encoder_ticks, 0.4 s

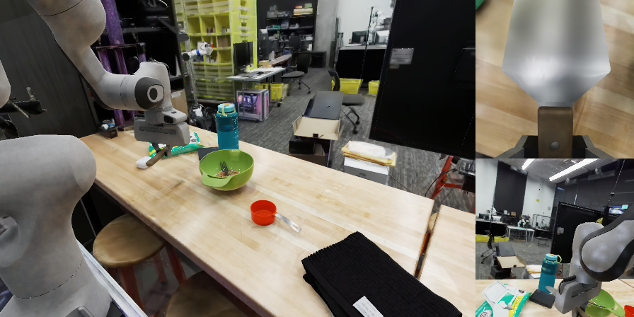R joints 59 7 -33 -140 8 140 48, 420 201 123, -10 -3 -99, 28 -96 0, 21. Camera -32 -474 488, 70 55 -46, 60 -80 -4
2718,2130,1671,459,2139,3635,2595,21

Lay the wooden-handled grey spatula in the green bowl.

2630,2081,1585,479,2104,3571,2697,0
